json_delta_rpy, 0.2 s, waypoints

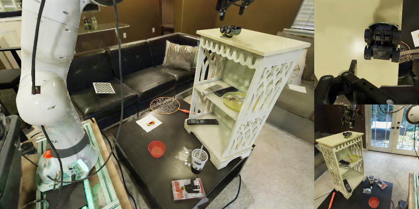R 741 -8 821, 26 19 -95, -94 25 -21, 83. Camera 83 -487 912, 41 70 -59, 86 -52 -2

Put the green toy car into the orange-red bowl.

{"arm": {"position": {"x": 0.1, "y": 0.2, "z": -2.2}, "rotation": {"roll": -0.5, "pitch": 0.1, "yaw": 0.0}}}
